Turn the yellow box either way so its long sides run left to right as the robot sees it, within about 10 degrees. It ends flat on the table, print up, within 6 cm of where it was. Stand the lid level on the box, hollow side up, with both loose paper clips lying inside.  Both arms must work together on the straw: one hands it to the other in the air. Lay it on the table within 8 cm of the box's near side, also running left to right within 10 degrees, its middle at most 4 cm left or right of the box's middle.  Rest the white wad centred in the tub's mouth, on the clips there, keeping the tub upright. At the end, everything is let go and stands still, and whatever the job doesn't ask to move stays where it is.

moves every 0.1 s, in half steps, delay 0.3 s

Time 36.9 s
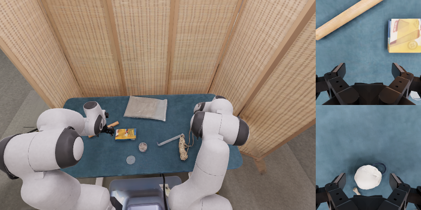C550 R608770419500600499473499404080e568637335 L418750385500600500600500506085e425612298

hold
R500500500500502500460
R500500500500502500460
R501500498500500500460
R501500498501500498460
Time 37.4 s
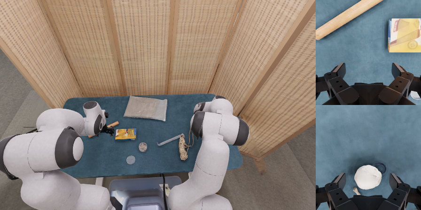C550 R608770419500600499472499404078e568637335 L418750385500600500600500506085e425611297

R501500498501500498460
R499500498500500500460
R499500498500500500461
R499500498500500500460
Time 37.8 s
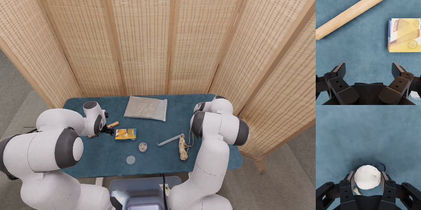C550 R608770419500600500472500404043e568637335 L418750385500600499600500506085e425611297

R499500498500500500460
hold
hold
hold
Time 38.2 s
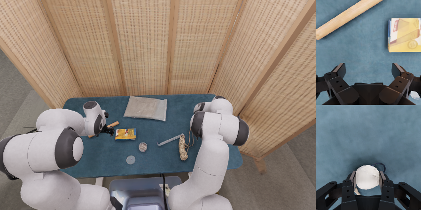C550 R608771419501600500472500404040e568637334 L418750385500600499600500506085e425611297

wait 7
R500486500
R500470500
R500452500
R501444498
R495444496
